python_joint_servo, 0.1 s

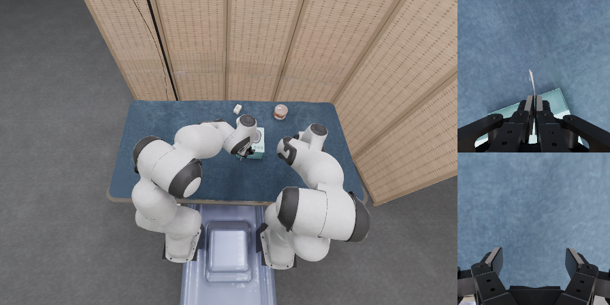R joints -27 -19 16 -160 9 141 -62, 360 -327 173, 0 0 -100, -3 -100 0, 65. L joints -6 5 -30 -138 6 144 117, 408 -42 157, 4 0 -100, 38 93 1, 2. Camera -144 12 1230, 46 2 -89, 6 -100 1
right.servo_j([-0.468, -0.335, 0.277, -2.798, 0.149, 2.469, -1.076])
right.gripper.move(0.065)
left.servo_j([-0.100, 0.082, -0.523, -2.411, 0.107, 2.516, 2.035])
left.gripper.move(0.002)

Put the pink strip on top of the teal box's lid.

left.servo_j([-0.107, 0.288, -0.492, -2.102, 0.192, 2.348, 2.077])
left.gripper.move(0.000)
